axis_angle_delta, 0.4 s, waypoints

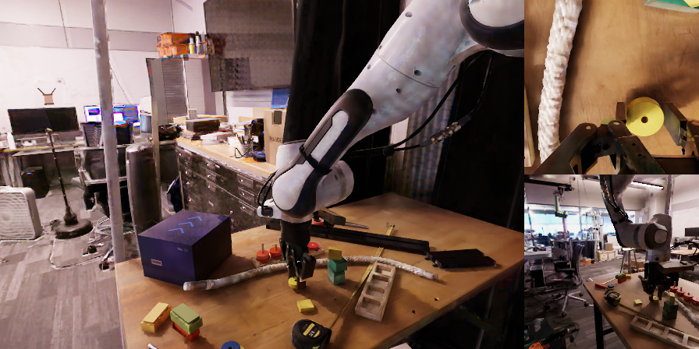R 566 -32 21, -2 1 -100, -94 35 2, 36. Camera 133 471 469, 71 -66 -26, -68 -73 -3

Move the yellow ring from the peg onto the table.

position: -0.4 0.1 -0.8; rotation: -0.36 -0.80 -0.47 1.1; gripper: 0.0
